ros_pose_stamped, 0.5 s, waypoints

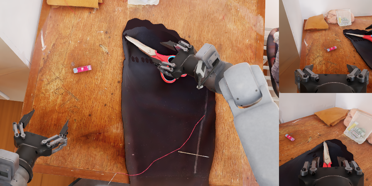R 503 -45 51, 41 67 -62, 85 -52 0, 50. L 283 199 100, 78 -14 -61, -15 -99 3, 90. Camera 137 -43 1118, 22 3 -97, 13 -99 0
right_pose: {position: {x: 0.5033, y: -0.0450, z: 0.0513}, orientation: {x: -0.784, y: -0.440, z: -0.382, w: 0.214}}
right_gripper: {position: 0.0501}
left_pose: {position: {x: 0.2833, y: 0.1985, z: 0.1003}, orientation: {x: 0.895, y: -0.063, z: 0.440, w: 0.047}}
left_gripper: {position: 0.0898}

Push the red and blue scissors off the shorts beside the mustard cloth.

right_pose: {position: {x: 0.5083, y: -0.0330, z: 0.0192}, orientation: {x: -0.783, y: -0.440, z: -0.383, w: 0.216}}
right_gripper: {position: 0.0499}
